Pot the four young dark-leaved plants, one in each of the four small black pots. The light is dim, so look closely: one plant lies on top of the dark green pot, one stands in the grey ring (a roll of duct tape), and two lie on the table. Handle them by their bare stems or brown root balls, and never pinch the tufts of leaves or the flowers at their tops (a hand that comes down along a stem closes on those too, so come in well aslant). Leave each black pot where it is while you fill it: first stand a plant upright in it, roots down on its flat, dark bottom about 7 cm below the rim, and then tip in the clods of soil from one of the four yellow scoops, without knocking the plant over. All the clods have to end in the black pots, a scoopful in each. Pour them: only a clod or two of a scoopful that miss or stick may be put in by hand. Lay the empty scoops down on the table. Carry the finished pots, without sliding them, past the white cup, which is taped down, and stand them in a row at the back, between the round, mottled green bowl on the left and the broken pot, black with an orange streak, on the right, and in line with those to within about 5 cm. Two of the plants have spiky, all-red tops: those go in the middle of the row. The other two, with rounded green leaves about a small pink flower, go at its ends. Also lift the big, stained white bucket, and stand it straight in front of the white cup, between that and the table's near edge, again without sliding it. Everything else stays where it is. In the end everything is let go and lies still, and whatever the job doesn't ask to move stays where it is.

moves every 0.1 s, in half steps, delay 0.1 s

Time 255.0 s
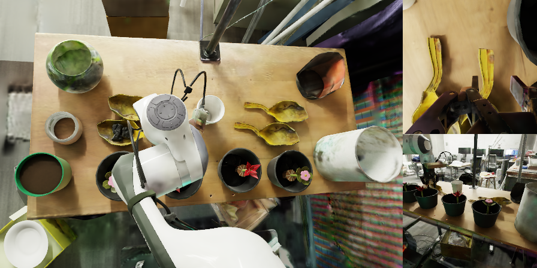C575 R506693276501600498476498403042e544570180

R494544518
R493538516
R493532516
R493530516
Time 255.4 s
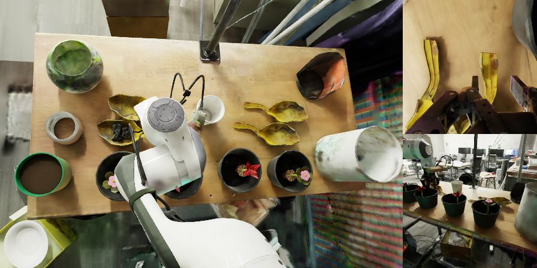C575 R506699276501600498476498403042e544572182

R493530516
R493532516
R491532516
R491528516
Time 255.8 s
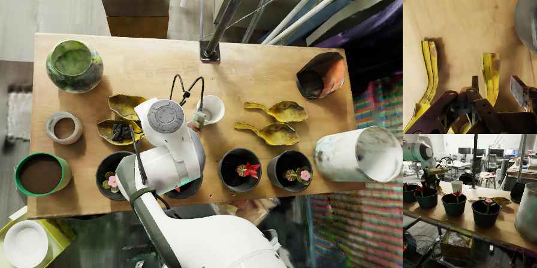C575 R506701276501600498476498403042e544573184

R491522516
R491516516
R491514516
R492512512
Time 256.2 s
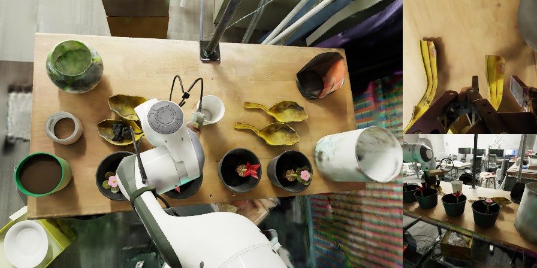C575 R506703276501600498476499403042e543573185

R496508509
R497504507
R497500505
R497498505
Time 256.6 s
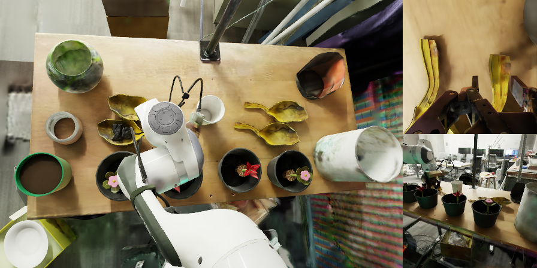C575 R506705277500600499476500403042e543574186

R497496503
hold
hold
hold
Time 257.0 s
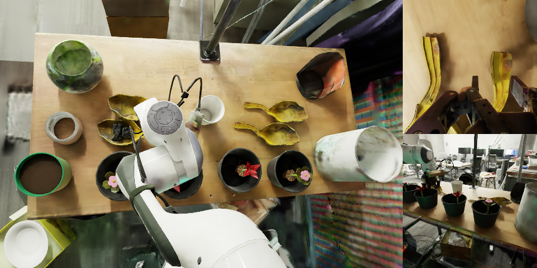C575 R505704278500600500476500403042e543574186

hold
R502500498500500500460
R502500498500500500460
R502500498500500500462
R502500498500500500472
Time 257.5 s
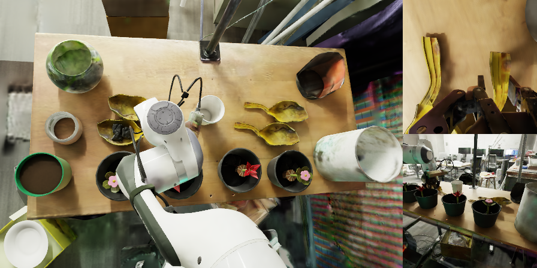C575 R505704278500600500476500403028e543574186

R502500498500500500473
R502500498500500500473
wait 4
R501486496
R500472492
R502446489500498500490
R503422485
R507404494498488500490
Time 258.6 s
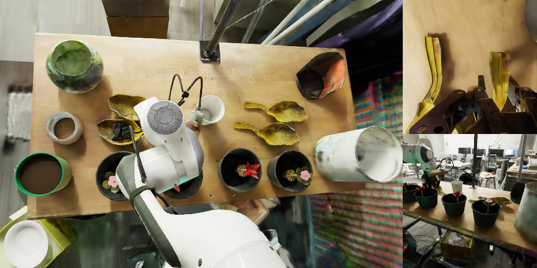C575 R505702278500600500476500403028e543573185

R508394506498478500490
R509398521498468502490
R510404535497464503490
R513412540497460505490
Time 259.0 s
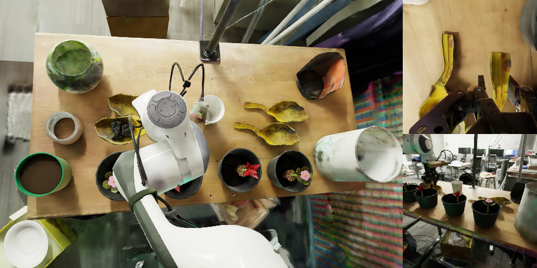C575 R507689280502600501485502401028e545570180

R512418544495458505490
R518424543495452505490
R520430541495448505490
R526442535495446505490
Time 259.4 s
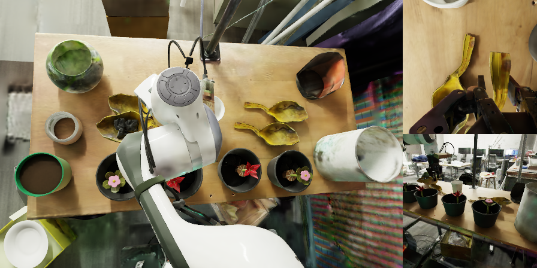C575 R512677287503600502506502400028e546570179

R532452532495446505490
R536464525495446507490
R537472520495448507490
R525482513494458508490
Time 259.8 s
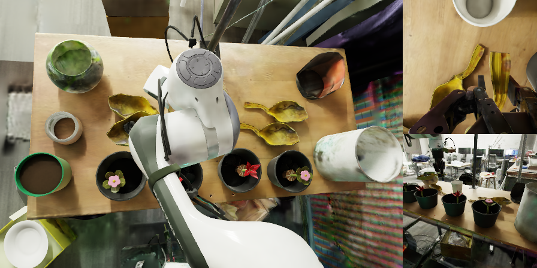C575 R519671292503600502531501405028e548570180

R518486506494464508490
R511490504495468507490
R507492505495472507490
R505492503495476507490
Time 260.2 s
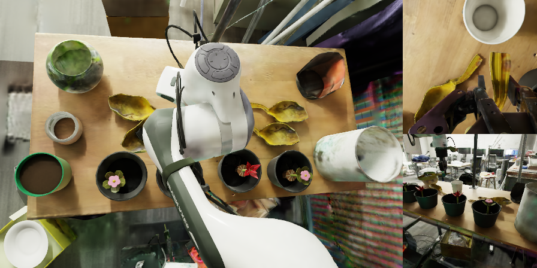C575 R525669293503600502546500411028e550570180

R500492502495480507490
R500492502495482507490
R502492502495482507490
R504492501495482507490
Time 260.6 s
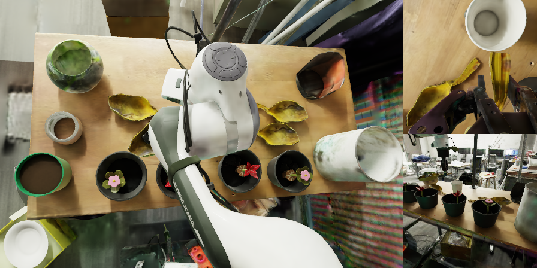C575 R528669294503600501554499416028e550570180

R500492500495484507490
R494492499495488507490
R489492498498492509490
R485492499498494509490
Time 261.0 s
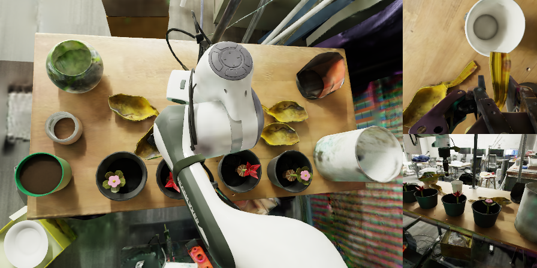C575 R530669294503600501558499419028e551570180

R485492499498494509490
R485492499498496509490
R490492500497496507490
R494494499
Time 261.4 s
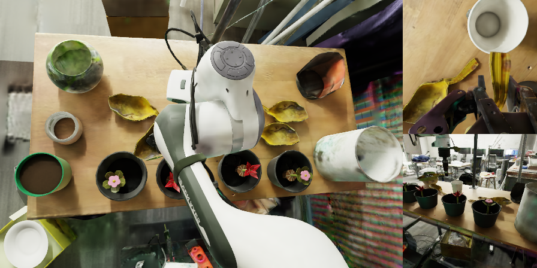C575 R529669294501600501559500420028e551570180

R496496499
hold
hold
hold
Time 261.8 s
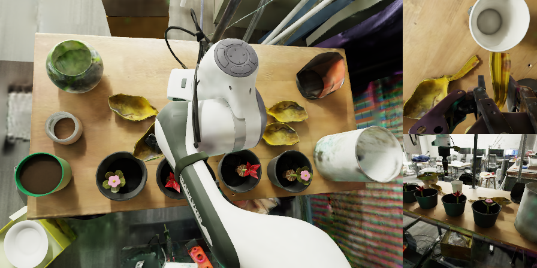C575 R528668294500600500560500420028e551570180

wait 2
R492508492505500495490
R482512484508500490490
R466514469520498479490
R457512456530498471490
R460488450537500465490
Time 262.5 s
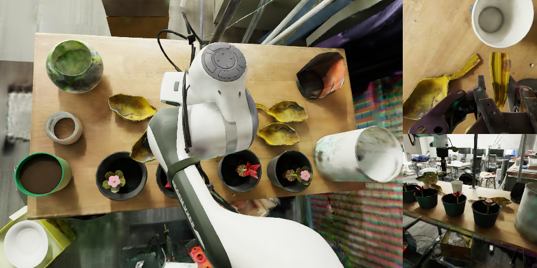C575 R525670293504600503561500421028e550569179

R468462448541500464490
R483448453540500468490
R493446459537502473490
R498454466532502478490
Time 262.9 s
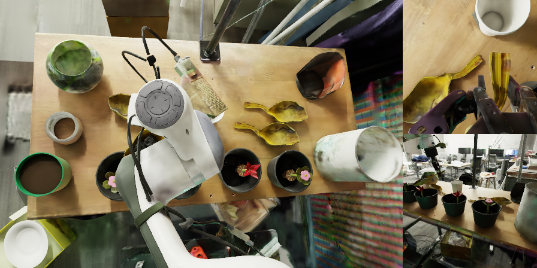C575 R518666288521596518563501422028e547566171

R497460470530502481490
R494466473529500481490
R487466472529500481490
R485466469529500481490
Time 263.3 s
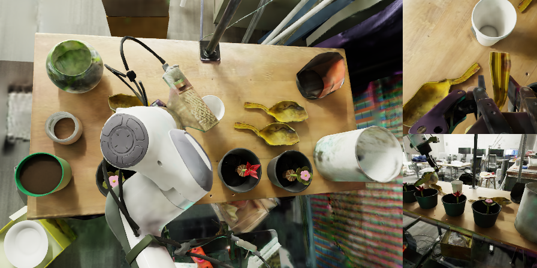C575 R517660285532590529562503422028e546564164

R482464465530500479490
R483462461530500477490
R484460458530500477490
R482458455532500476490
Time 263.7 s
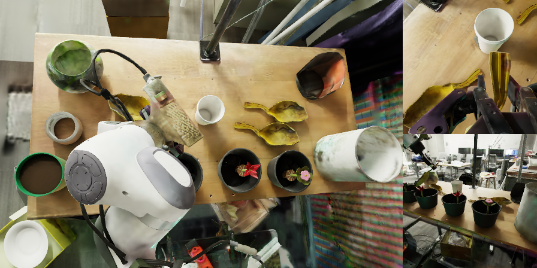C575 R513656283540583539563506423028e545563160

R479456453533500474490
R476458450535500472490
R472458449535500472490
R475466452533498476490
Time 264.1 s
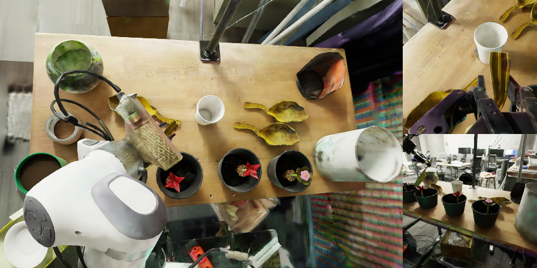C575 R509650277551570549564507424028e544562156

R479472460530498479490
R486476466525498484490
R492480473522498487490
R496486482517498492490
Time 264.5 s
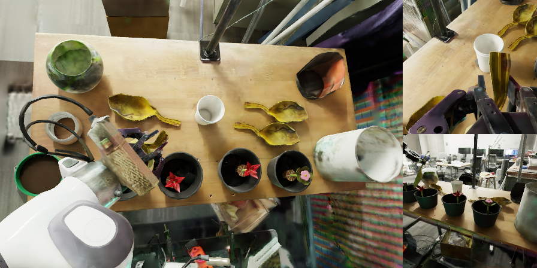C575 R505647272558559557565509425028e542562154

R496488484515498493490
R496488482515498493490
R492488481516498490490
R487490480518496490490
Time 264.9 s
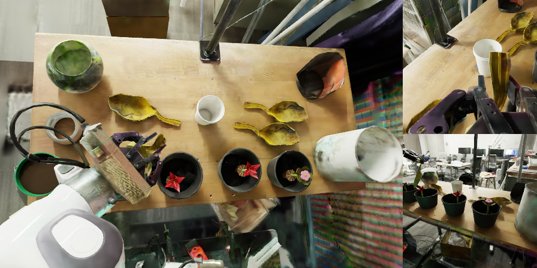C575 R504645271560554559565509425028e542562154

R488492484517496492490
R491498488513496495490
R496500493510498498490
R499502496508498498490
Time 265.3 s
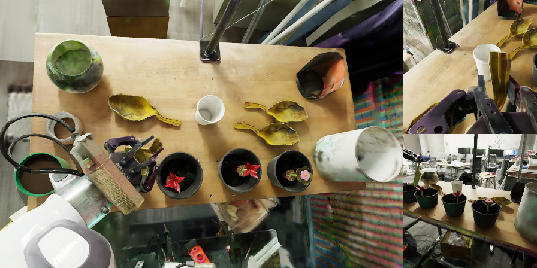C575 R503644269562549561566510425028e541562153

R500502498508496498490
R498502498508496500490
R497502497506496501490
R497502497
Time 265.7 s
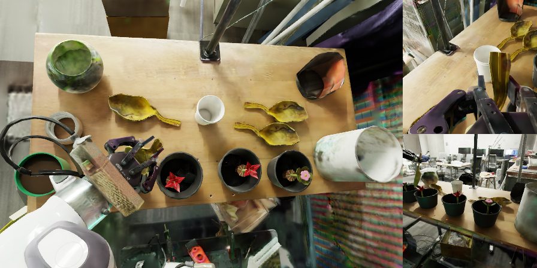C575 R503644269562548562566511426028e541562153

hold
hold
R502496502
R502496502
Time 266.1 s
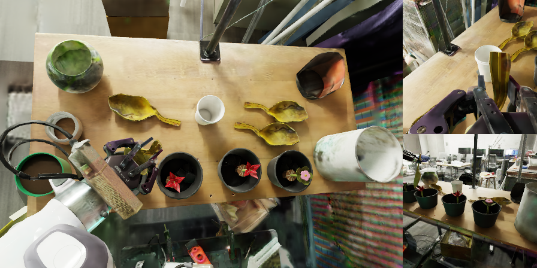C575 R502644268562547563566512426028e541562153

R502496502
hold
hold
hold
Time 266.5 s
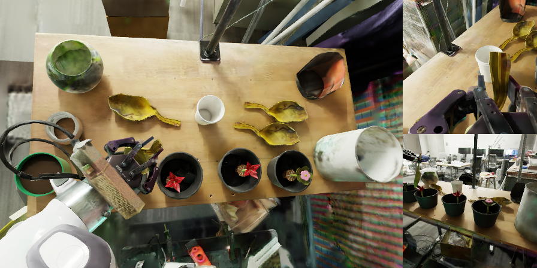C575 R503644268561547564567513427028e542562152

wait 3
R506490509
R514476515
R527462529494506508490
R536450541491510516490
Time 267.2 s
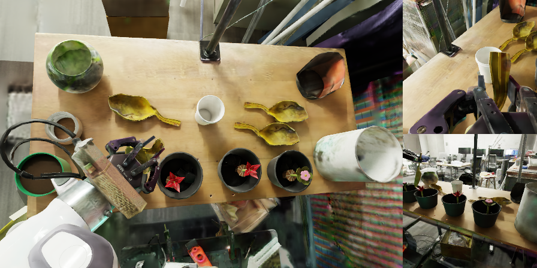C575 R504643269561547564567513427028e542561151

R539456544484518530490
R537466545480522537490
R533478544477524544490
R529486545477524544490
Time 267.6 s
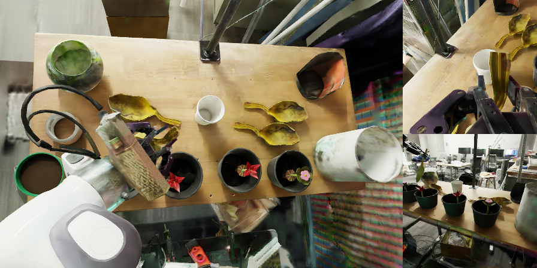C575 R511636275559559555558516421028e545561150

R522496542478524546490
R518504541476524547490
R507524537476524547490
R498540535476524547490
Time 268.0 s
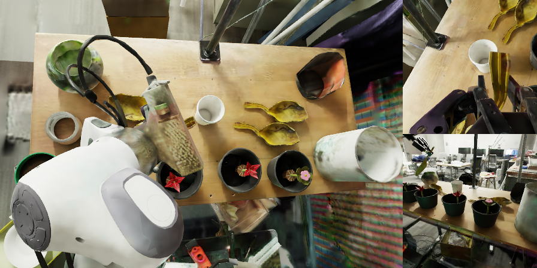C575 R516634279549576542544520412028e547561152

R487564532473524545490
R478580528473524545490
R470594523475524545490
R465600518477522542490
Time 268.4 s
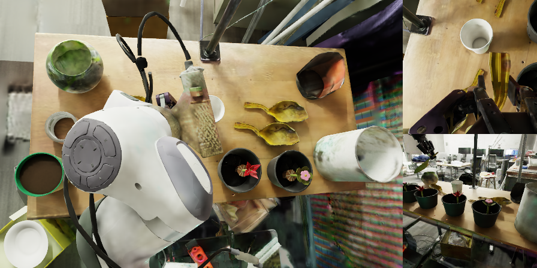C575 R517642281534590528528519406028e547562157

R462604513478520538490
R459602507479518535490
R458602503481516533490
R459604499482516531490
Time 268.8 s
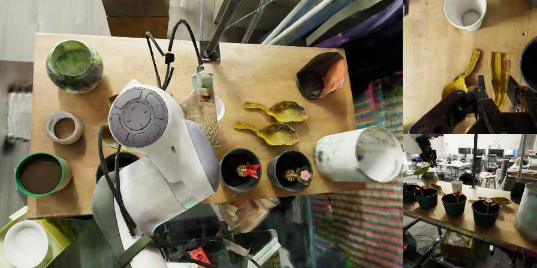C575 R513655282519597517515514402028e547563164

R460604495482514529490
R461606490484514528490
R461604490484514528490
R463604490484514528490
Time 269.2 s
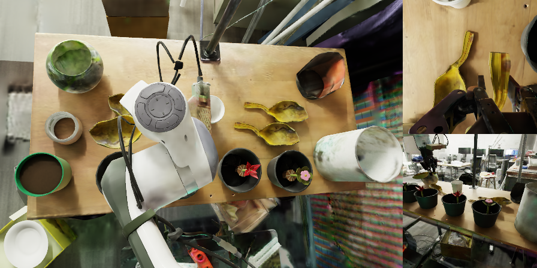C575 R507669282506599509505509401028e546566170

R463604490484514528490
R463604490484514528490
R463600490485512526490
R465594490485510524490
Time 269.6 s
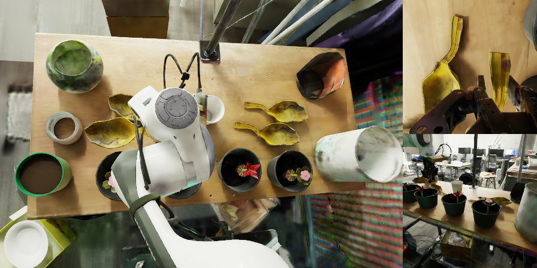C575 R503683280494600504497503400028e546568176

R467588491488508519490
R470580493489506517490
R474560494492504512490
R478554493494502510490
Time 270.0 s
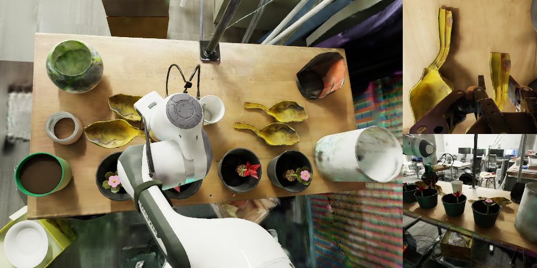C575 R501695280486599500492499400028e546571182

R480548494494500508490
R482546494495500505490
R484538493495500505490
R484536493495498505490
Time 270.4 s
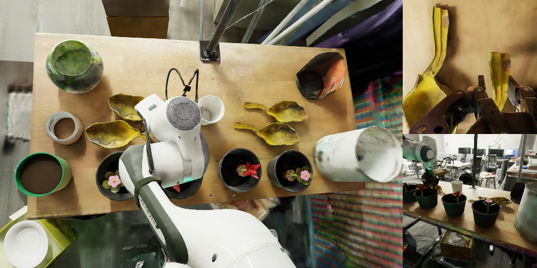C575 R501700280485599500492499400028e546573185

R484534493495498505490
R484534493495498505490
R484534493495500505490
R486534491495500505490
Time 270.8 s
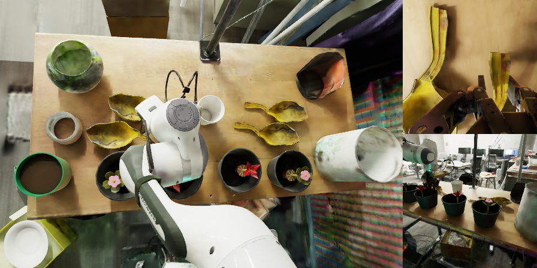C575 R500703280485599500492499400028e545574187

R486532491495500505490
R486526491495500505490
R486520493495498505490
R486516493495498505490
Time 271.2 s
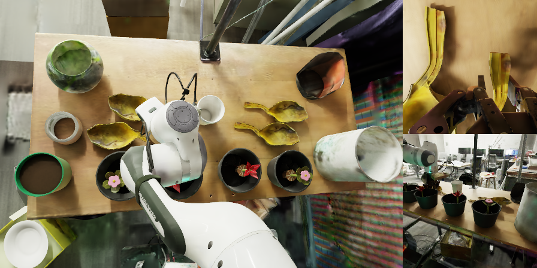C575 R500706280485599500492499400028e545575188

R486514493495498505490
R484514493495500505490
R484514493495500505490
R487512495495500503490
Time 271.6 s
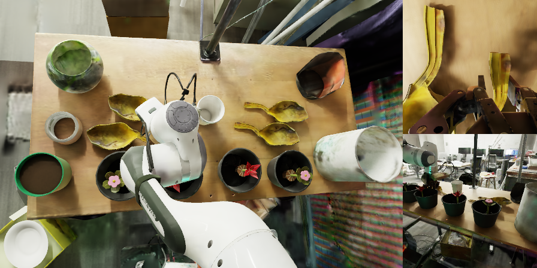C575 R500706279484599499492498400028e545575188

R491508498
R494504501
R497500503
R497498503
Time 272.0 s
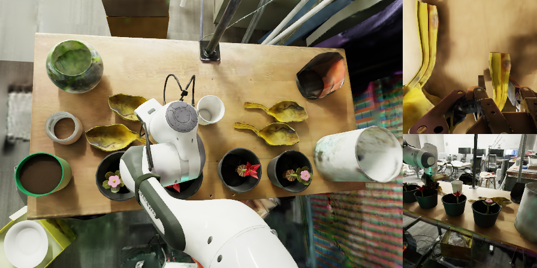C575 R499708278483599498492497400027e546576189

hold
hold
hold
hold
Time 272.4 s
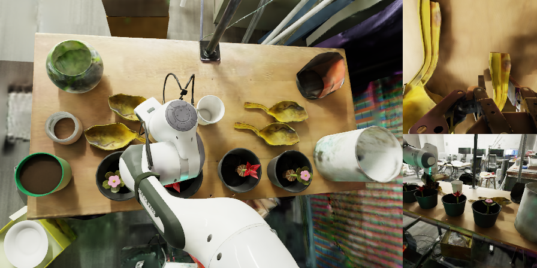C575 R498708279483598498492497400027e546576190

hold
hold
hold
hold
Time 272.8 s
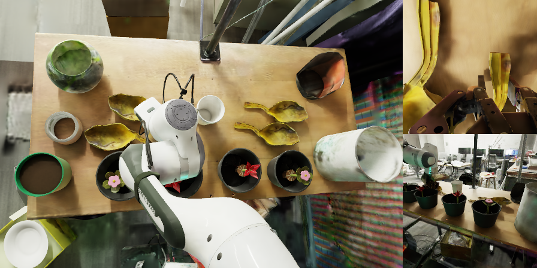C575 R498708279483598497492496400027e546577190

R502500500500500500515
R502500500500500500515
R502500500500500500515
R502500500500500500507
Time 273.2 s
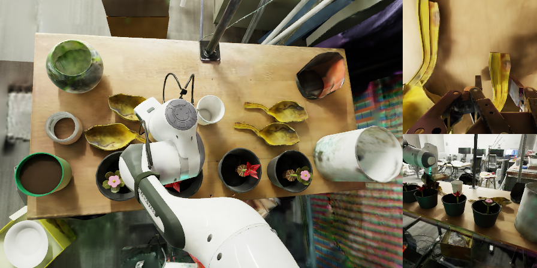C575 R498708279483598497492496400039e546577190

hold
hold
hold
hold
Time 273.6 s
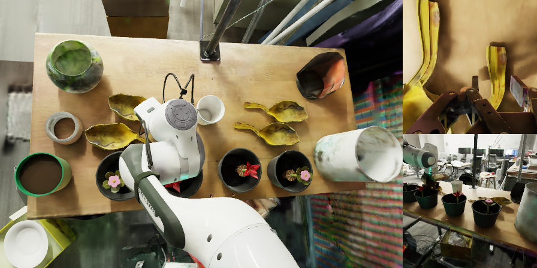C575 R498708279483598497492496400042e546576190

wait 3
R502484500
R504468499
R504440499500502500500
R505414497500504500500
R501398487498512498500
R497392478497520495500
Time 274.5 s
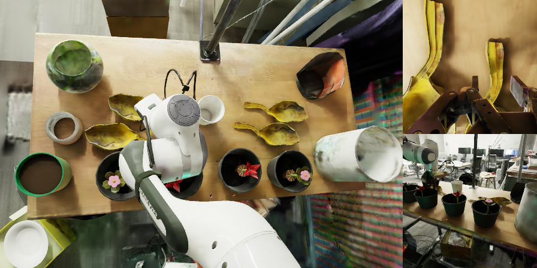C575 R499701279482598497491495400042e546574187

R493394471494530493500
R488398466492536492500
R485404460490542492500
R482410459488548491500
